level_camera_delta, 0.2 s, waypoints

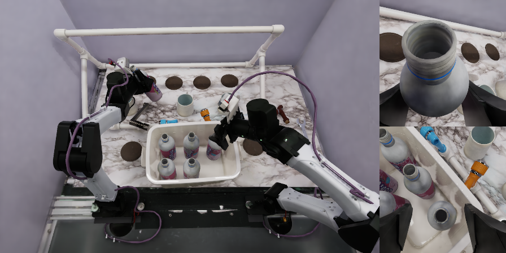R 99 617 339, -73 47 50, 57 1 82, 73. L -201 675 615, 28 21 94, 88 -43 -17, 64. Camera 855, 0 87 49, 100 0 0

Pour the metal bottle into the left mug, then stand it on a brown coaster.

R500500500500500500501 L540503565512502532493
